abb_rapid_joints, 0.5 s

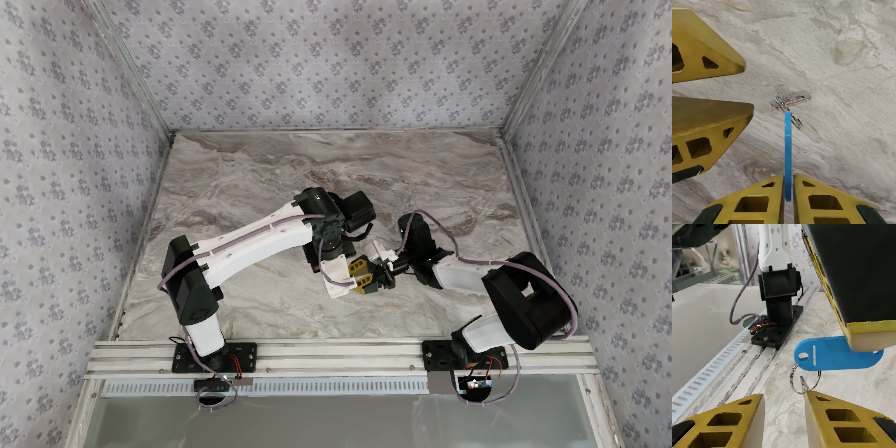R joints 31 82 25 26 -78 -27, 141 -30 142, -34 93 -12, 94 34 -6, 19. L joints -61 101 96 -80 0 103, 172 14 168, 4 -6 -100, -31 95 -7, 2. Camera -177 0 947, 51 0 -86, -1 -100 -1
T_ROB_R: MoveAbsJ [30.5,81.8,24.8,26.2,-77.7,-26.8], vmax, fine, tool0;
T_ROB_R: g_MoveTo 18.7;
T_ROB_L: MoveAbsJ [-60.9,100.9,95.6,-80.3,0.2,103.0], vmax, fine, tool0;
T_ROB_L: g_MoveTo 1.8;

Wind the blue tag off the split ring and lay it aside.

T_ROB_R: MoveAbsJ [17.2,88.4,45.8,-48.3,-82.7,-92.3], vmax, fine, tool0;
T_ROB_R: g_MoveTo 26.4;
T_ROB_L: MoveAbsJ [-60.8,100.9,95.8,-80.1,0.8,73.9], vmax, fine, tool0;
T_ROB_L: g_MoveTo 0.0;
